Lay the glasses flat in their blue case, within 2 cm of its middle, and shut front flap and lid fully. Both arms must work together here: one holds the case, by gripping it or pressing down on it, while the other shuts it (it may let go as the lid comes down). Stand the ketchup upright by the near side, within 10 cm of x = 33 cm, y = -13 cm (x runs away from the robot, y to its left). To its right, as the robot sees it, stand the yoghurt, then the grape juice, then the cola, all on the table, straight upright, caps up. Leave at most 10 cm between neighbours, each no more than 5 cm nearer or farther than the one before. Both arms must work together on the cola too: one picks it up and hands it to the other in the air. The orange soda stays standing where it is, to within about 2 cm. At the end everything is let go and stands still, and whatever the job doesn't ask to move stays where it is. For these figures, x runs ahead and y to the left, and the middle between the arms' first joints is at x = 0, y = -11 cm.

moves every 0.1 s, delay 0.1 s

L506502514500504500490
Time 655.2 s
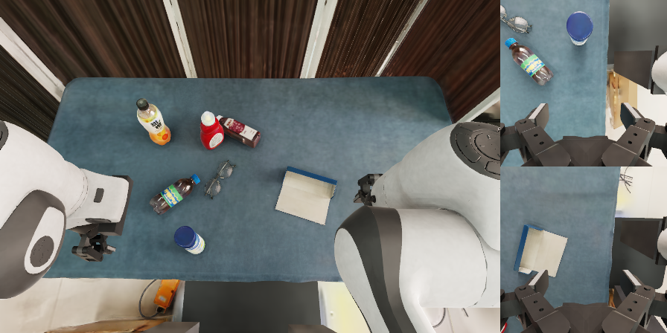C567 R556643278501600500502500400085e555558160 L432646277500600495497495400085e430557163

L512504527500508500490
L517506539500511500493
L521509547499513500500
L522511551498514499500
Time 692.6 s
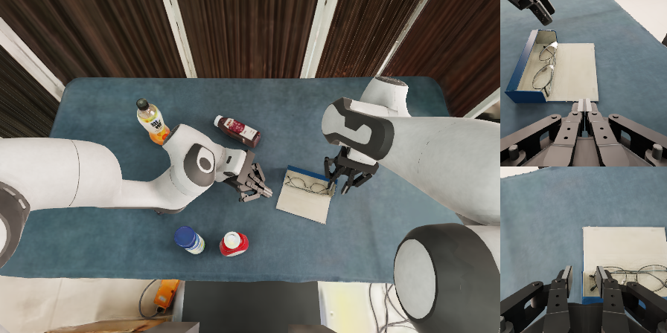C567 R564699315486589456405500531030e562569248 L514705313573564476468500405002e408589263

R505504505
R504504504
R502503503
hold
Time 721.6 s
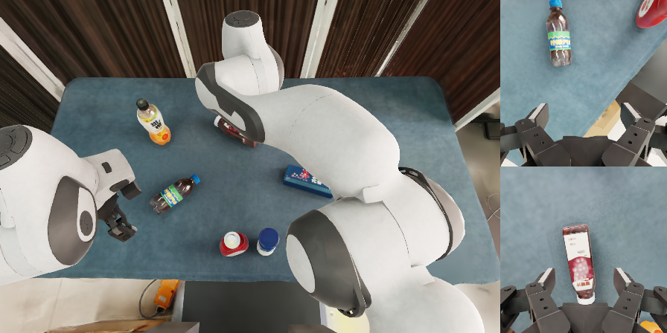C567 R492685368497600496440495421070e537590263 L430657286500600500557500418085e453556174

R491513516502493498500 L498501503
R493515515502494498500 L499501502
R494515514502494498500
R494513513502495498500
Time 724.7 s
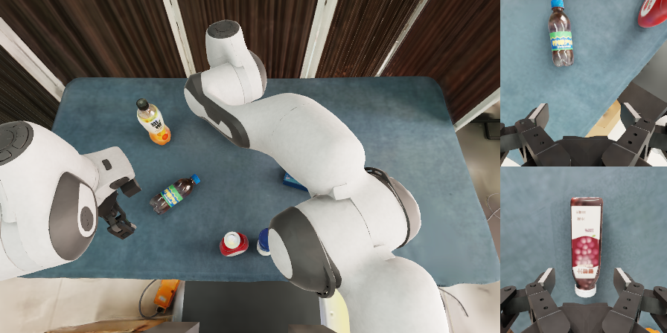C567 R485694374500600500450500413070e533601268 L429657287500600500557500418085e453556176

R497544500
R495549503
R494540505
R495533506503501500500
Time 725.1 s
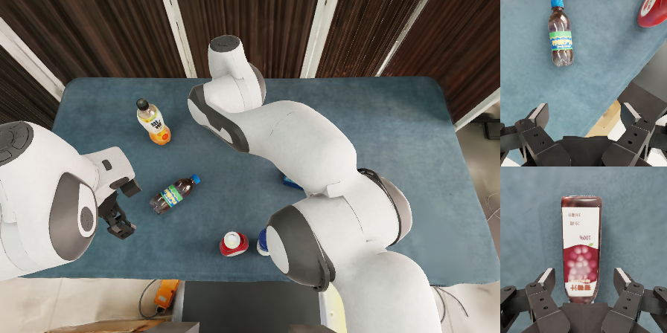C567 R485705372500600497450498413070e532606269 L429657287500600500557500418085e453556176

R495526508503501500500
R495516509504501500500
R495510510504501500500
R495506509504501500460
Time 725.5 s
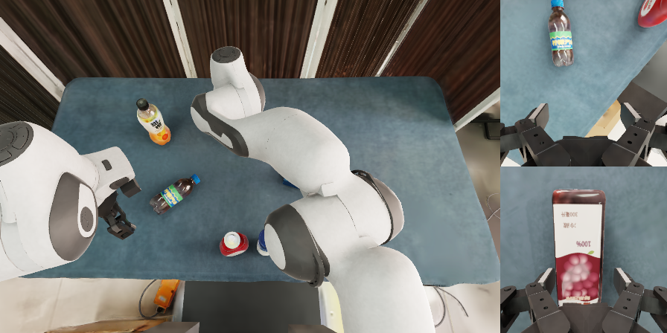C567 R485712371500600496450497413070e532610270 L429657287500600500557500418085e453556176

R495504509504501500460
R496504508504501500460
R496504508504501500460
R496505505503501499460
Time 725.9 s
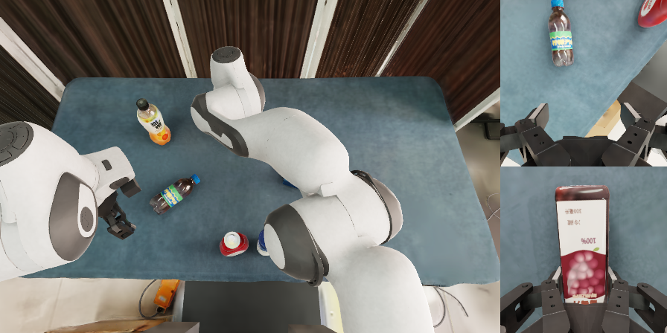C567 R485712372500600497450497413046e532610271 L429657287500600500557500418085e453556176

R497505505503501499460
R498505503502501500460
R499505502
R500505501
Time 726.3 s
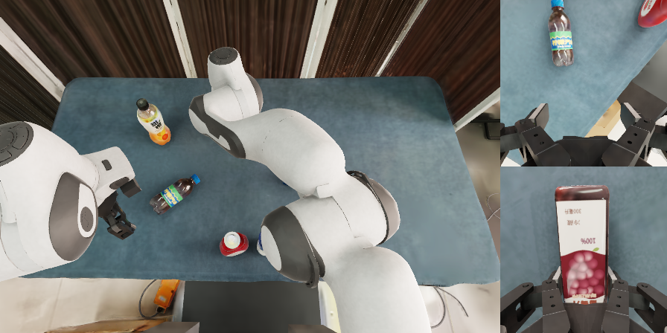C567 R484712373500600500450500413045e531610270 L429657287500600500557500418085e453556176

R501505500
R501505500
R501481500
R501456500
R514437497500499506490
R526420492499497511490
R527431487498497510490
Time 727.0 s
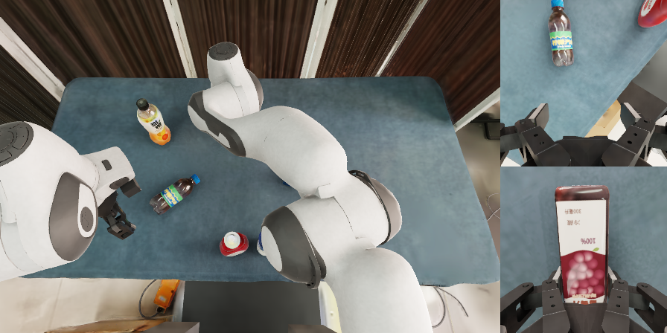C567 R484706376499600502450501413045e532608270 L429657287500600500557500418085e453556176

R541437477497494515490
R549445468498492520490
R549453460498490523490
R549457455499490522490
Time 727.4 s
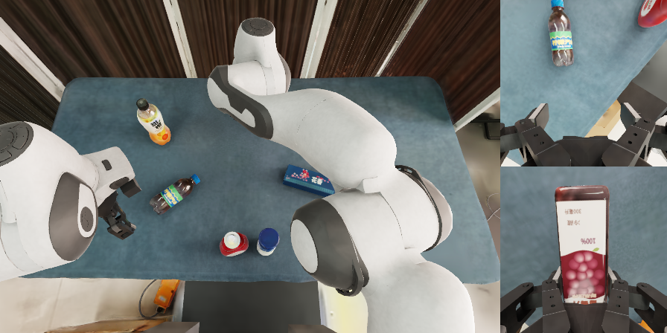C567 R494691377484599503453495412045e542595267 L429657287500600500557500418085e453556176

R542461452500491519490
R533466446501491518490
R526469441502491518490
R522473441502491517490
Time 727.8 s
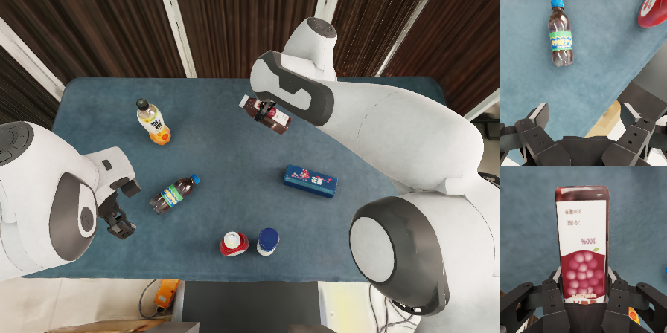C567 R508684371464593501461486409045e557583261 L429657287500600500557500418085e453556176

R521477438503492517490
R521480436503492517490
R520483433504493517490
R514485445503494511490
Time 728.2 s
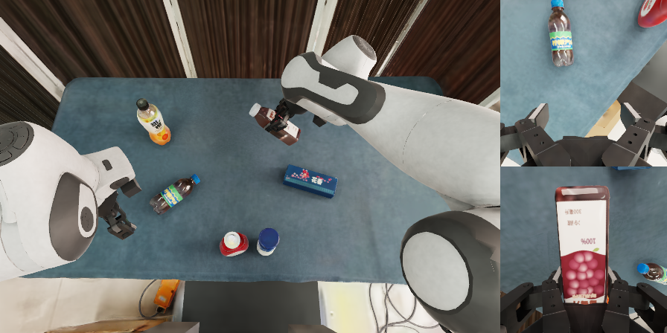C567 R515680359447585501469481407045e566575254 L429657287500600500557500418085e453556176

R513486445504494511490
R511486444504494512490
R512485439505494515490
R511486447504495511490
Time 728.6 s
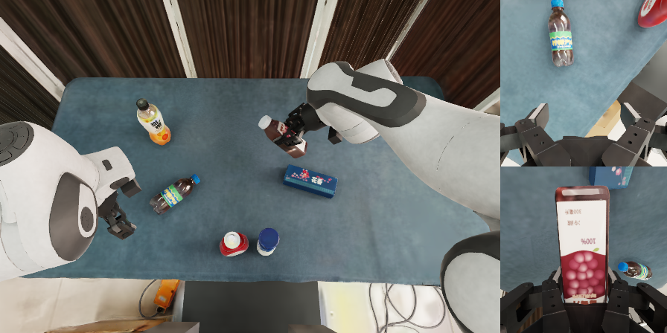C567 R520680348436577501475481405045e572570247 L429657287500600500557500418085e453556176

R513486444503494512490
R511484441504493514490
R511483437504493516490
R508484446503494513490
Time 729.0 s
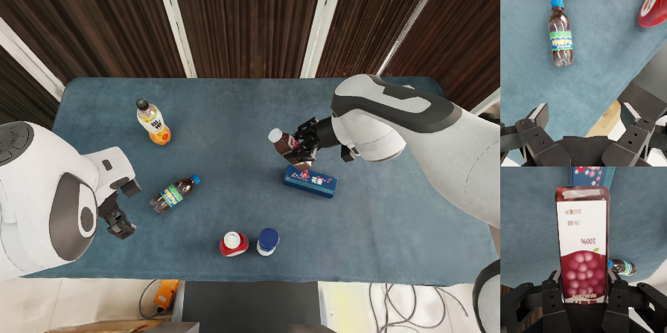C567 R526680338427569502480482404045e576567241 L429657287500600500557500418085e453556176

R509484446504494513490
R508483445505494515490
R509483440505494517490
R506483449504495514490
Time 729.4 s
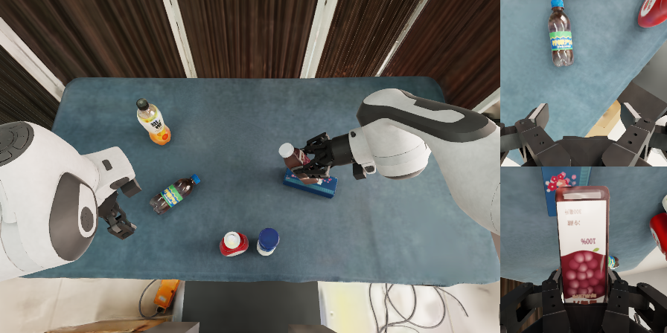C567 R531680326419559502486483403045e579564236 L429657287500600500557500418085e453556176

R506484448505496515490
R505484447506496516490
R505484442507496518490
R503486438507496520490
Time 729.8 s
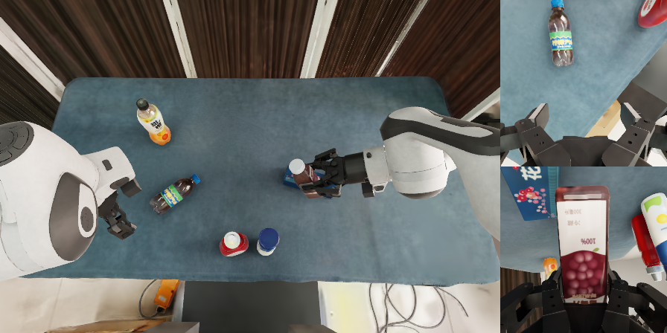C567 R536680315412548501491485402045e582563232 L429657287500600500557500418085e453556176

R500487437507497521490
R496488440507497521490
R489490442508498522490
R483491444508499523490
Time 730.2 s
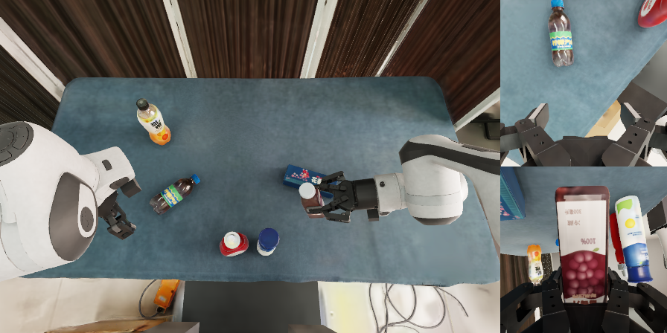C567 R538681300406534500496489401045e586564229 L429657287500600500557500418085e453556176

R480492446508499524490
R477496450508500523490
R478498456508500522490
R479498462507501520490
